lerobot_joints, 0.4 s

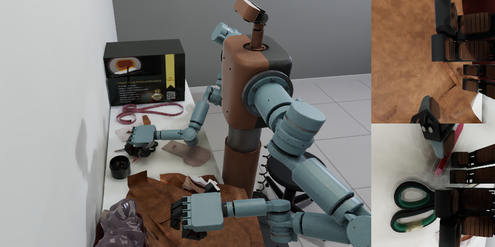R joints 120 -121 19 14 -72 -71 -68, 474 -108 11, -4 -7 -100, -81 58 -1, 10, tips -71 -82 99, -70 -102 106, -47 -110 103, -14 -82 62, 5 -92 53. L joints -18 -23 -113 138 -110 37 -131, 274 388 150, -9 -24 -97, 95 26 -15, 60, tips -74 72 109, -83 141 115, -60 154 113, -12 83 61, 8 92 53. Camera 356 1006 943, -8 -82 -56, -99 10 0
{"right_j1.pos": 119.7, "right_j2.pos": -120.7, "right_j3.pos": 19.5, "right_j4.pos": 14.2, "right_j5.pos": -72.4, "right_j6.pos": -70.7, "right_j7.pos": -67.7, "right_grip.pos": 7, "right_thumb_x.pos": -71.4, "right_thumb_y.pos": -81.6, "right_thumb_z.pos": 99.4, "right_index_x.pos": -70.1, "right_index_y.pos": -101.8, "right_index_z.pos": 105.7, "right_middle_x.pos": -46.9, "right_middle_y.pos": -110.3, "right_middle_z.pos": 102.9, "right_ring_x.pos": -14.1, "right_ring_y.pos": -81.6, "right_ring_z.pos": 61.7, "right_little_x.pos": 5.4, "right_little_y.pos": -91.9, "right_little_z.pos": 53.0, "left_j1.pos": -17.5, "left_j2.pos": -23.2, "left_j3.pos": -112.6, "left_j4.pos": 137.8, "left_j5.pos": -110.0, "left_j6.pos": 36.5, "left_j7.pos": -131.1, "left_grip.pos": 41, "left_thumb_x.pos": -73.7, "left_thumb_y.pos": 71.8, "left_thumb_z.pos": 109.4, "left_index_x.pos": -83.2, "left_index_y.pos": 141.2, "left_index_z.pos": 115.2, "left_middle_x.pos": -60.3, "left_middle_y.pos": 154.1, "left_middle_z.pos": 113.5, "left_ring_x.pos": -12.1, "left_ring_y.pos": 82.6, "left_ring_z.pos": 61.4, "left_little_x.pos": 8.2, "left_little_y.pos": 91.9, "left_little_z.pos": 52.9}

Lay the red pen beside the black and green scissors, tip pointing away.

{"right_j1.pos": 120.6, "right_j2.pos": -122.9, "right_j3.pos": 18.5, "right_j4.pos": 8.6, "right_j5.pos": -72.1, "right_j6.pos": -70.0, "right_j7.pos": -64.6, "right_grip.pos": 12, "right_thumb_x.pos": -71.5, "right_thumb_y.pos": -80.8, "right_thumb_z.pos": 100.3, "right_index_x.pos": -70.4, "right_index_y.pos": -102.6, "right_index_z.pos": 106.2, "right_middle_x.pos": -48.0, "right_middle_y.pos": -113.2, "right_middle_z.pos": 104.7, "right_ring_x.pos": -14.1, "right_ring_y.pos": -81.6, "right_ring_z.pos": 61.6, "right_little_x.pos": 5.4, "right_little_y.pos": -91.8, "right_little_z.pos": 52.8, "left_j1.pos": -17.5, "left_j2.pos": -23.2, "left_j3.pos": -112.6, "left_j4.pos": 137.8, "left_j5.pos": -110.0, "left_j6.pos": 36.5, "left_j7.pos": -131.1, "left_grip.pos": 41, "left_thumb_x.pos": -73.4, "left_thumb_y.pos": 72.6, "left_thumb_z.pos": 108.8, "left_index_x.pos": -82.8, "left_index_y.pos": 140.3, "left_index_z.pos": 115.1, "left_middle_x.pos": -60.1, "left_middle_y.pos": 153.8, "left_middle_z.pos": 113.5, "left_ring_x.pos": -12.1, "left_ring_y.pos": 82.4, "left_ring_z.pos": 61.1, "left_little_x.pos": 8.2, "left_little_y.pos": 91.9, "left_little_z.pos": 52.9}
